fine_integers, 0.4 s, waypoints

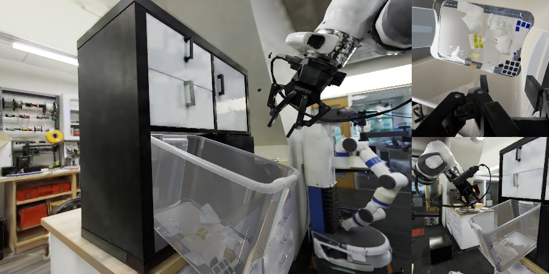R 485 40 366, 58 -7 -81, -82 -8 -57, 47. Camera 376 521 337, 57 -82 4, -82 -57 -5
48532,3984,36599,-19594,18471,-6971,4733

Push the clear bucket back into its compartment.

44521,3818,27862,-17584,18896,-6634,4685
